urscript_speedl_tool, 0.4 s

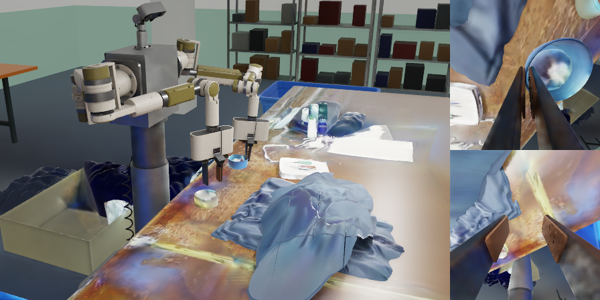R -41 640 1479, 0 100 0, -81 0 -59, 45. L 94 743 1944, -9 100 0, -99 -9 -7, 4. Camera 883, 0 34 94, 100 0 0

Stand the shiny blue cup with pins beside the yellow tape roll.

speedl(in_tool([0.000, 0.000, 0.000, 0.00, 0.00, 0.00]), a=5) # right
rq_move(122) # right
speedl(in_tool([0.098, 0.228, 0.039, 0.00, -0.03, 0.43]), a=5) # left
rq_move(255) # left
